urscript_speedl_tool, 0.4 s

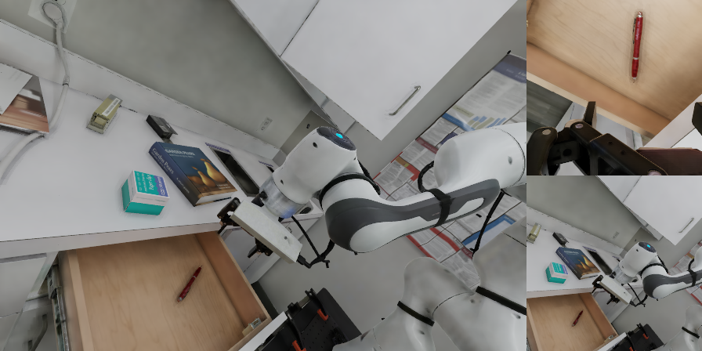R 150 315 422, 3 98 21, -98 -1 18, 88. Camera 356, 22 29 93, 80 -60 0

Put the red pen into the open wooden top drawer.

speedl(in_tool([-0.001, 0.001, -0.001, 0.00, 0.00, 0.00]), a=5)
rq_move(1)
